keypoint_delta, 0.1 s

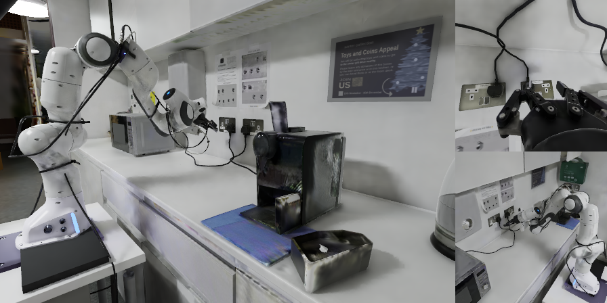R -86 133 1337, 49 52 70, -79 -9 61, 65. Camera 327, 0 19 98, 100 0 0

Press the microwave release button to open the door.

R391505504486514499498519486
